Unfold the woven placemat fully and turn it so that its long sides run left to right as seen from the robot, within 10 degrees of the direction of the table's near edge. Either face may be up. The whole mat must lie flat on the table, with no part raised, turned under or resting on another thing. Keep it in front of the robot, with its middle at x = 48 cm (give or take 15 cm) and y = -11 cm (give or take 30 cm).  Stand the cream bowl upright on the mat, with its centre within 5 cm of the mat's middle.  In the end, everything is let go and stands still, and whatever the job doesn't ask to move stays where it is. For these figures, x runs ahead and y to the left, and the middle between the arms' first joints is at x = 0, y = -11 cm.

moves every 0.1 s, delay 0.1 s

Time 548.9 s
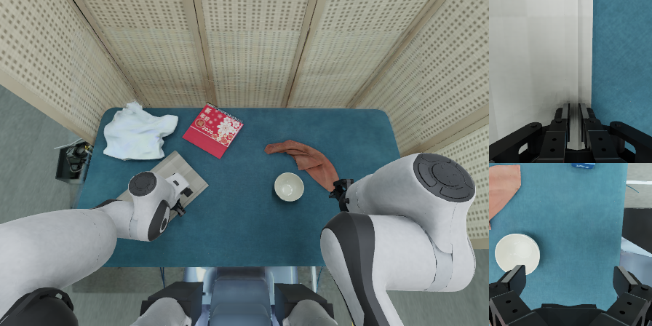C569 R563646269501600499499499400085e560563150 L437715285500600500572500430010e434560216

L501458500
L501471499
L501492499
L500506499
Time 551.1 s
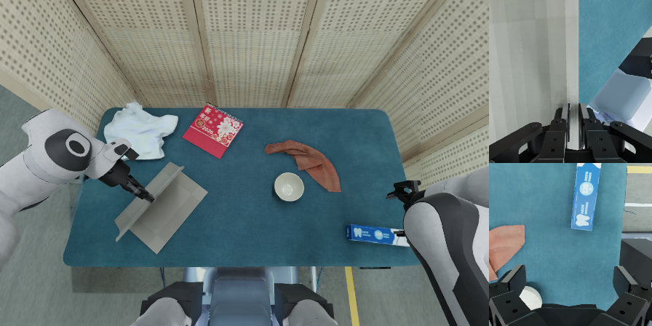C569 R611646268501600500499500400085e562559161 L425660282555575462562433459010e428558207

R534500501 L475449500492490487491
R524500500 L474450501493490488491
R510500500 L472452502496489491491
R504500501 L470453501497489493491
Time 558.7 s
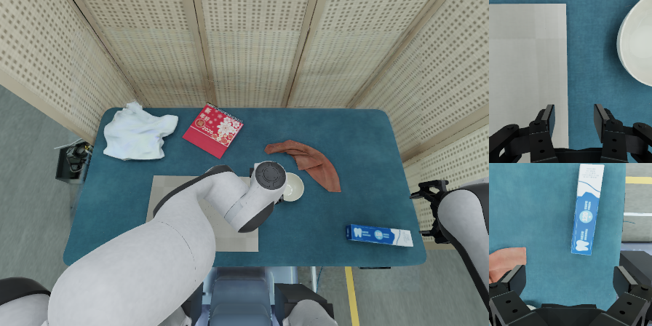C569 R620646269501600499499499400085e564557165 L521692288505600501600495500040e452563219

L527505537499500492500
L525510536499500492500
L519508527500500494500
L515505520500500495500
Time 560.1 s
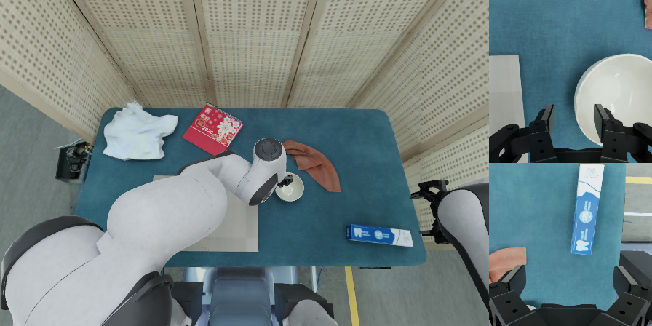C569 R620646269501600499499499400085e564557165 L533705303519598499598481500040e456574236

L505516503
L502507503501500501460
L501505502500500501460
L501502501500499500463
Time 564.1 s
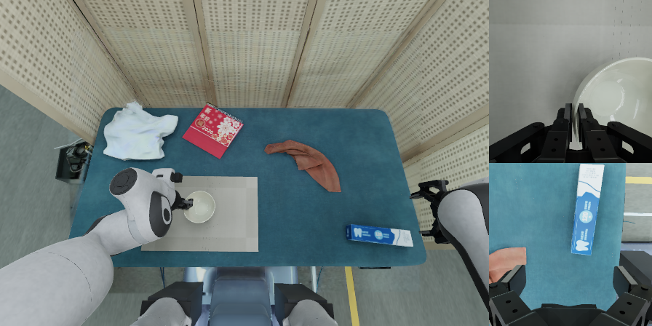C569 R620646269501600499499499400085e564557165 L448704281518598499598482500006e438556204

L500516502
L500506502
hold
hold
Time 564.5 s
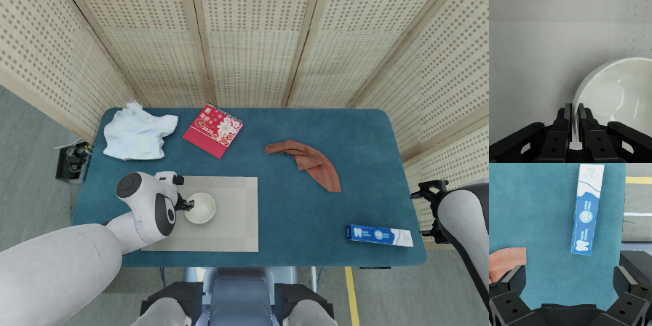C569 R620646269501600499499499400085e564557165 L448708282518598499598482500006e437558210

hold
L500499500500500500528
L500499500500500500528
L500498500500500500527
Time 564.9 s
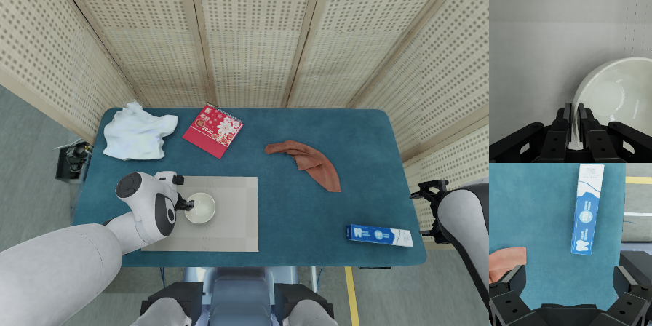C569 R620646269501600499499499400085e564557165 L448708282518598500598482500016e437558210

L500498500500500500518
L498488500500500500509
L496478499
L489459498
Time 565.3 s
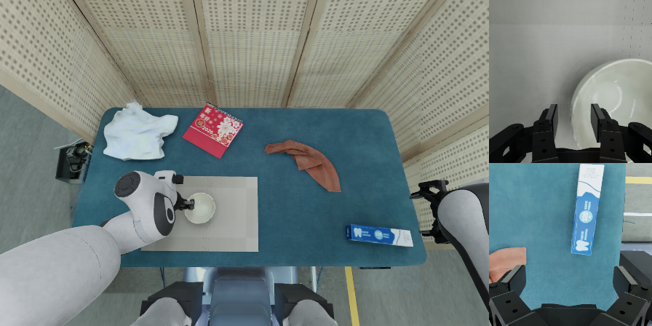C569 R620646269501600499499499400085e564557165 L447701282519598500598481500034e438556201

L483450497
L466451496499500503500
L454458496499500504500
L443468496499500505500
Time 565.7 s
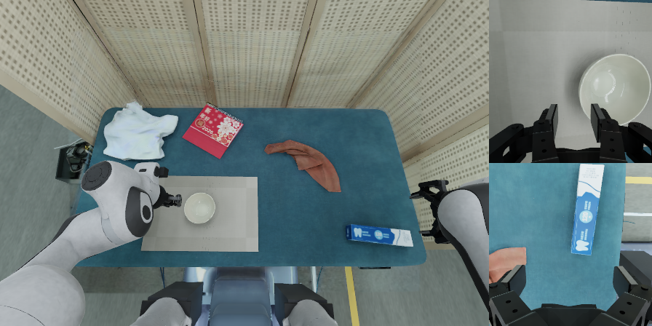C569 R620646269501600499499499400085e564557165 L435684282516599500599484500034e440555187

L440471496499500504500
L445476495499500504500
L450478495499500504500
L466484497499500503500
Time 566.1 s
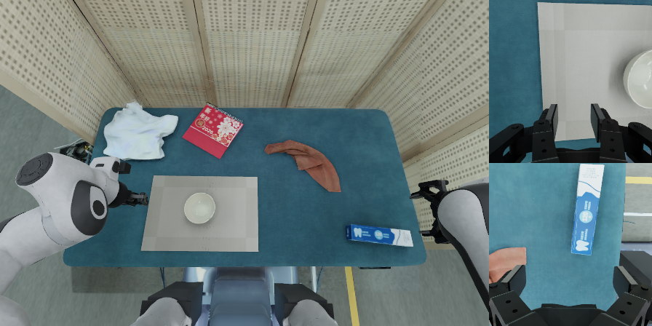C569 R620646269501600499499499400085e564557165 L412673280511599500599489500034e440555181

L476489497
L490496498
L495500499
hold
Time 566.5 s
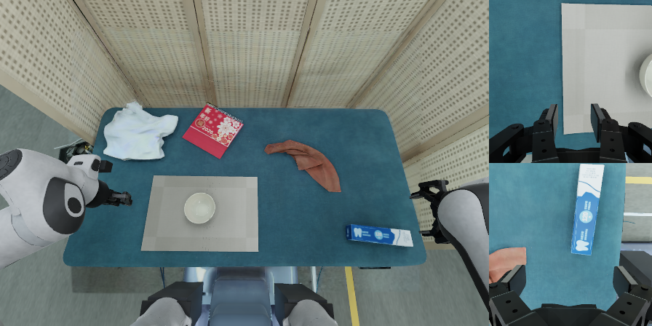C569 R620646269501600499499499400085e564557165 L407670280510599500599490500034e440555180

hold
hold
hold
hold
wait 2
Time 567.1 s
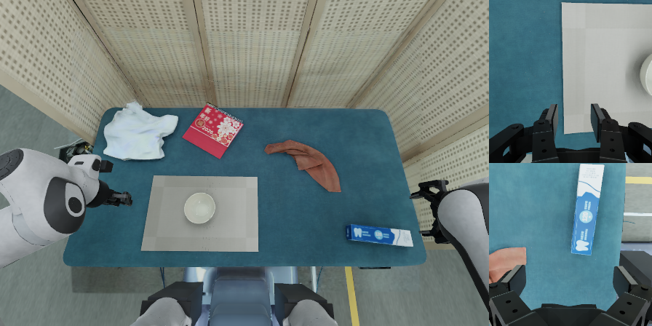C569 R620646269501600499499499400085e564557165 L407670280510600499600490500034e440555180

hold
hold
hold
hold
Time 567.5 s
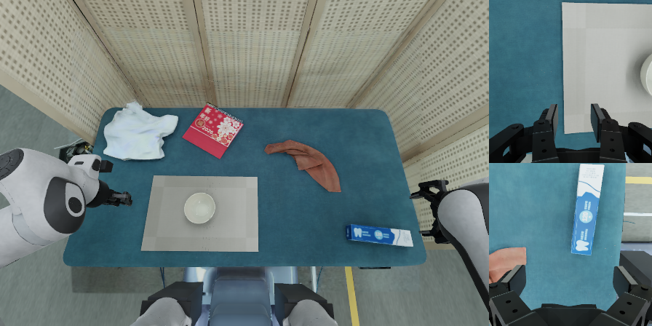C569 R620646269501600499499499400085e564557165 L406671280510600499600490500034e440555180

hold
hold
hold
hold
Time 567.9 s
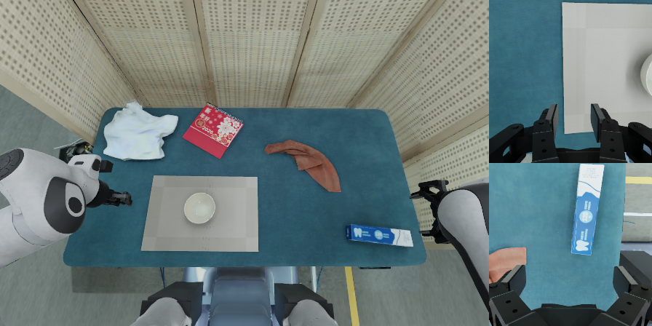C569 R620646269501600499499499400085e564557165 L406671280510600499600490500034e440555180

done
